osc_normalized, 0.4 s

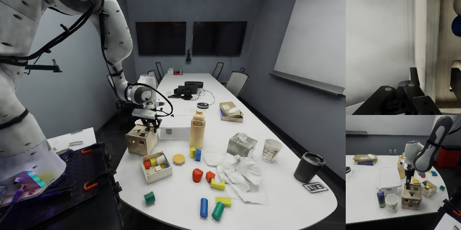R 494 125 128, 0 0 -100, -60 80 0, 41. Camera 211 -532 595, 50 74 -45, 83 -56 0

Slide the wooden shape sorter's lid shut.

[-0.034, 0.046, 0.424, 0.000, 0.000, 0.000, 0.08]
